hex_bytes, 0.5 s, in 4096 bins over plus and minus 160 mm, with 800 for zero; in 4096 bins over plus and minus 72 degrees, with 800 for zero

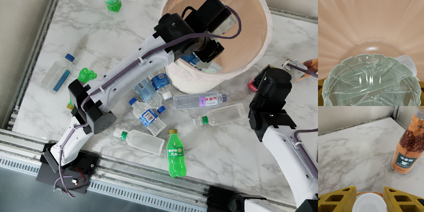R 380 632 213, 56 48 67, 77 -1 -64, 28. L 149 590 300, 45 82 36, 61 2 -79, 60. Camera 759, 0 99 16, 100 0 0

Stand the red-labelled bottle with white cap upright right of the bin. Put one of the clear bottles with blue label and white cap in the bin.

800800800800800800C6E7FE8067FD8008008006A2
